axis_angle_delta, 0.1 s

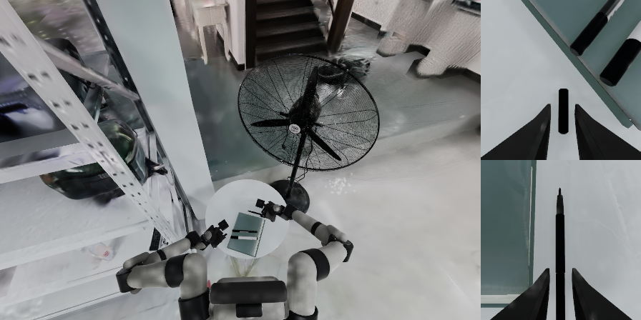R 470 -106 13, 19 54 -82, 94 -33 1, 22. L 350 128 13, 31 -49 -82, -84 -54 1, 24. Camera -73 2 1182, 64 1 -77, -3 -100 -3

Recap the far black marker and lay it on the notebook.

right rotation: -0.66 -0.63 0.41 0.1; gripper: 2.2
left position: -0.1 0.0 -0.3; rotation: 0.97 0.11 0.20 0.4; gripper: 2.5
